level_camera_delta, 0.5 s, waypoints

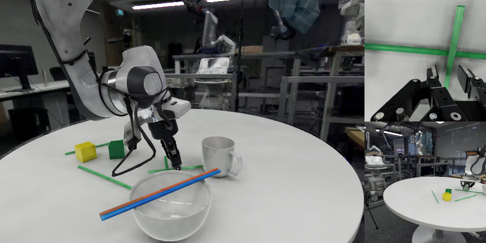R -21 303 548, 25 97 6, -24 0 97, 34. Camera 317, -1 28 96, 100 2 0

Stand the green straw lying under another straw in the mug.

R501503501500500500475
